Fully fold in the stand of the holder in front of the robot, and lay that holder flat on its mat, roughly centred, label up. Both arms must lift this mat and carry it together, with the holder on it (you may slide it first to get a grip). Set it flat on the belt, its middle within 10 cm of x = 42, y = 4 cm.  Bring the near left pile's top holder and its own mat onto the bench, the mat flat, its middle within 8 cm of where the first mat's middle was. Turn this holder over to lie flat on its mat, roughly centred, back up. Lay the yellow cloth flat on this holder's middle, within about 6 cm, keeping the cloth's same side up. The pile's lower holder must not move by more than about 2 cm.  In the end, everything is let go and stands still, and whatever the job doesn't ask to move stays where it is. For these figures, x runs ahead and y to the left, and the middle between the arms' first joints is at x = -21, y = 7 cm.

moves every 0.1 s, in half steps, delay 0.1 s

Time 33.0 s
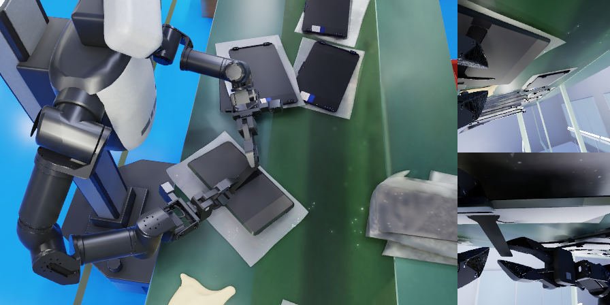C558 R510797405574524562519403516053e393737335 L525789415513520403472407477033e450749510

L498504500
hold
Le505496507
L497498512e502494516
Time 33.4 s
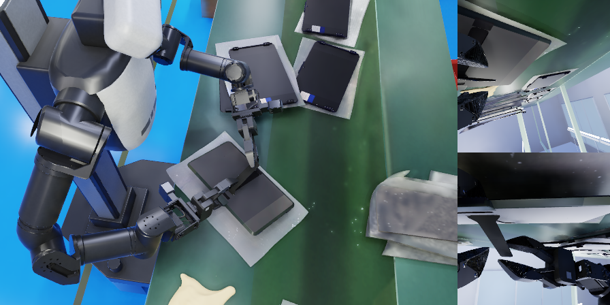C558 R510797405574525562519403516053e393737335 L524789415513520403473406478033e450748510

L497498525
L496494531
L496492531
L496492531502500500500
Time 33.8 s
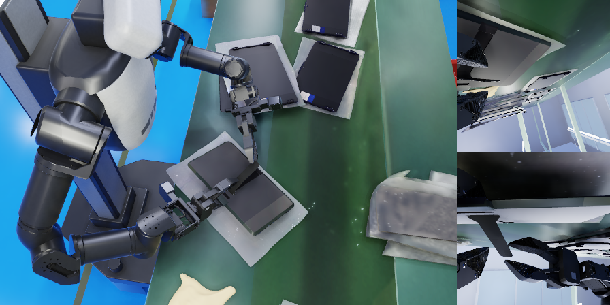C558 R510796405574524562519403516053e393737335 L524789420512521403473407477033e450747514

L495492529
L495492529
L495494523
R502500500500500500483 L492490521502500498500
